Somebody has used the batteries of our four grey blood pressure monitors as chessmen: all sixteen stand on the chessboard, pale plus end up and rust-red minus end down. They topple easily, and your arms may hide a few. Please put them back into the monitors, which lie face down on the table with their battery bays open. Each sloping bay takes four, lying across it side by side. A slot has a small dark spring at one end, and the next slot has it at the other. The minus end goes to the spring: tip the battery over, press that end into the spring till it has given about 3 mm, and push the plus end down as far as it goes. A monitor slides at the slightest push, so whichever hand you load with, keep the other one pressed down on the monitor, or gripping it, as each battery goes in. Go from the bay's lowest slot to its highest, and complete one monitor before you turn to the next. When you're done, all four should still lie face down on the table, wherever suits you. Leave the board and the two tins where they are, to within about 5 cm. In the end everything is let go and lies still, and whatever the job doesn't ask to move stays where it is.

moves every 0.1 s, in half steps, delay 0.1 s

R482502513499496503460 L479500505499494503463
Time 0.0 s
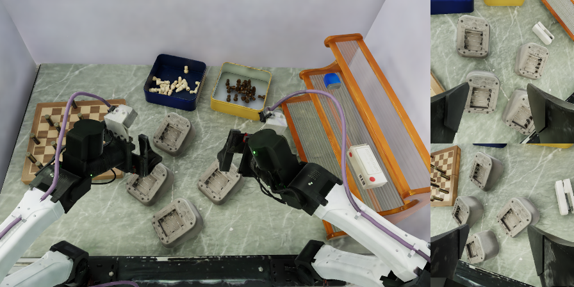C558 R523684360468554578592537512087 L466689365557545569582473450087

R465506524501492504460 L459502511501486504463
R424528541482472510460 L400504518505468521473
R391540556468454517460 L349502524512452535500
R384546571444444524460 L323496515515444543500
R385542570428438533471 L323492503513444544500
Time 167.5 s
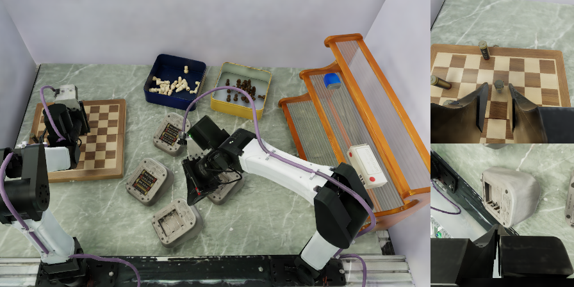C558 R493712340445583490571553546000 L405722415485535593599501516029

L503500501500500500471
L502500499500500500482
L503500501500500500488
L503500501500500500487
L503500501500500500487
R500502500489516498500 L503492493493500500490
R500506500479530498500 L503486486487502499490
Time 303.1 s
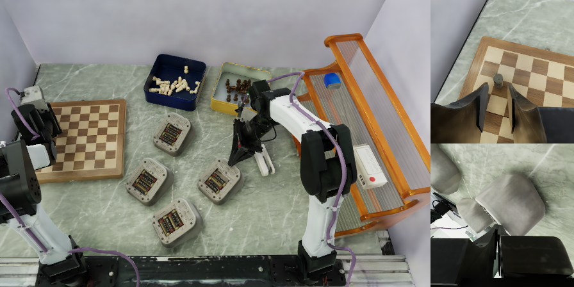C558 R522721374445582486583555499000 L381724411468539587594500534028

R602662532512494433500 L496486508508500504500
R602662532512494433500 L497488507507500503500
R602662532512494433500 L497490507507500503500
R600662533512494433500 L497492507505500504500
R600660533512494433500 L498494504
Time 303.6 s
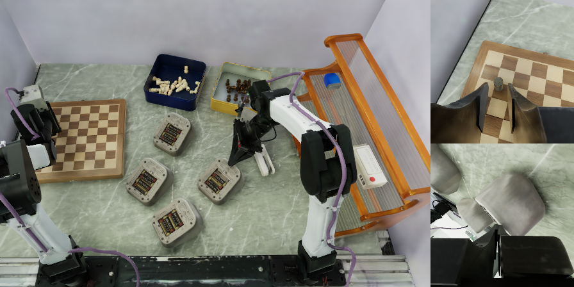C558 R522721374445582486583555499000 L380722412468536588594500534028

R602662532512494433500
R602662532512494433500
R602662532512494433500
R602662532512494433500
R602662532512494433500
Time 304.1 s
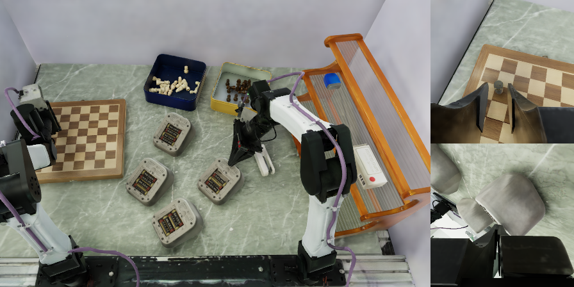C558 R522721374445582486583555499000 L380721413468534588594500534028

R602662532512494433500
R600660533512494433500
R600660533512494433500
R602662532512494433500
R602662532512494433500
R602662532512494433500
R602662532512494433500
R602662532512494433500
R602662532512494433500
R602662532512494433500
R600662533512494433500
R600660533512494433500
R600662533512494433500 L502502499499500498472
R602662532512494433500 L502502499499500498472
R602662532512496433500 L502502499499500498482
R602662532512494433500 L502502499499500498487
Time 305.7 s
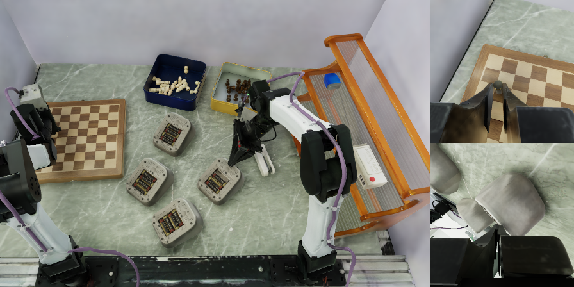C558 R522721374445582486583555499000 L380721413468534588594500534013

R600660533512494433500 L501502497499500498487
R600660533512494433500 L501502497499500498487
R602662532512494433500 L503494493495500496490
R602662532512494433500 L506486488491500494490
R602662532512494433500 L517450486487498485490
R602662532512494433500 L528414488487496475490
R602662532512494433500 L576410501489498459490
R600662533512494433500 L623422512490500446490
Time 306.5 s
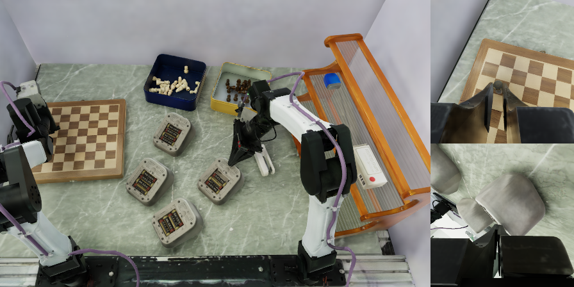C558 R522721374445582486583555499000 L382716411469542585593496535013

R600660533512494433500 L666464512485504435490
R602662532512494433500 L681500501476502429490
R602662532512494433500 L673510487470494428490
R602662532512494433500 L667502484469488431490
R602662532512494433500 L663494480468482432490
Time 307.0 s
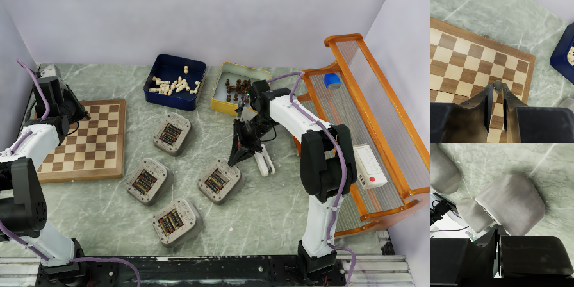C558 R522721374445582486583555499000 L412710413491558581589468533013

R602662532512494433500 L661496476465478435490
R600662533512494433500 L656504465458474439490
R600660533512494433500 L654512459452470445490
R602662532512494433500 L649514448450468452490
R602662532512494433500 L647510442450466459490
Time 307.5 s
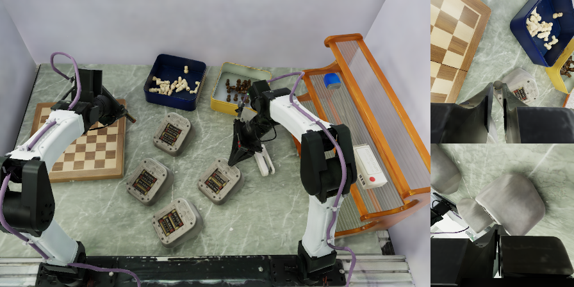C558 R522721374445582486583555499000 L448709407511575565569447550013

R602662532512494433500 L640508432453468467490
R602662532512494433500 L635508428455468473490
R602662532512494433500 L631508419459472480490
R600662533512494433500 L627508417461476486490
R600662533512494433500 L628506411469486490490
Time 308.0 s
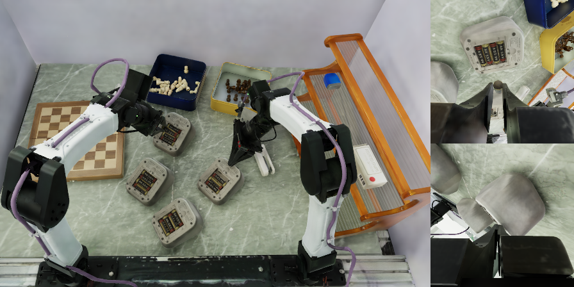C558 R522721374445582486583555499000 L475709395519586547556451567013

R602662532512494433500 L628504411477494494490
R602662532512496433500 L621506411485506496490
R602662532512494433500 L615506413493514497490
R600660533512494433500 L597512426498518497490
R600660533512494433500 L585518436502518496490
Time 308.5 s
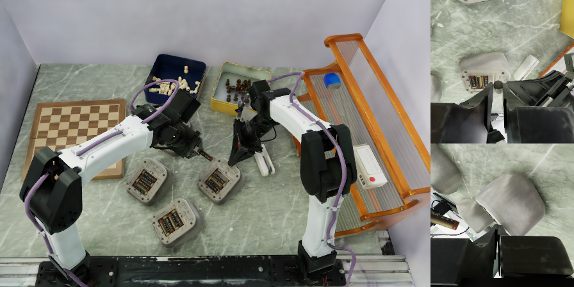C558 R522721374445582486583555499000 L502710374526590535560457567014

R602662532512496433500 L552538466500510500490
R602662532512494433500 L528560491498502504490
R602662532512494433500 L505568504496496508490
R602660534512494433500 L496564505494496509490
R600660533512494433500 L496542505497496507490
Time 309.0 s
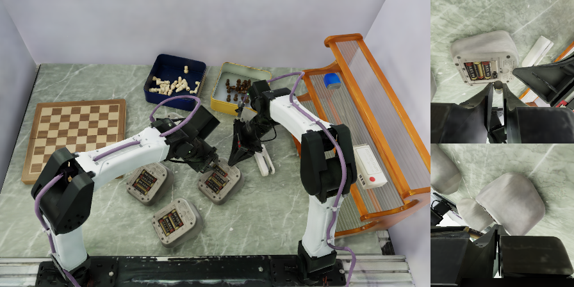C558 R522721374445582486583555499000 L509716368528591531564458564014

R602662532512494433500 L497522507
R602662532512494433500 L497516507
R602662532512494433500 L496516505
R602662532512494433500 L496518505
R602662532512494433500 L496518505
R600660533512494433500 L495518503
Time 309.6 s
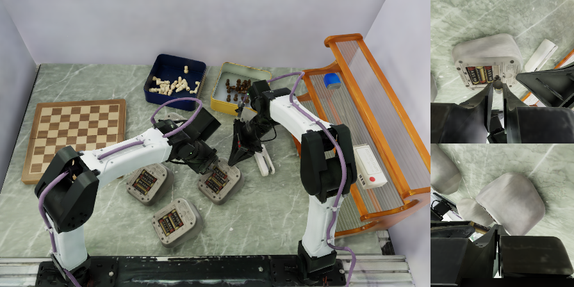C558 R522721374445582486583555499000 L509718368527591531565459564014

R600662533512494433500 L496514501
R602662532512494433500 L498506501
R602662532512494433500
R602662532512494433500
R602662532512494433500
